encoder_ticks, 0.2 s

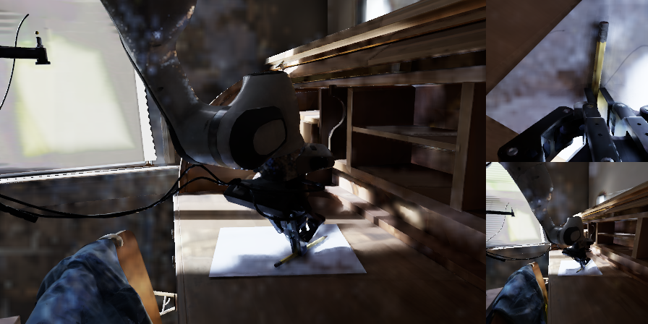R joints 13 41 11 -106 -14 160 2, 633 297 17, 21 13 -97, -53 85 0, 7. Camera 408 -276 322, 20 96 -21, 98 -22 -5
2198,2511,2175,846,1885,3865,2068,7

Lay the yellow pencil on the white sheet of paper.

2199,2511,2174,843,1884,3883,2071,0
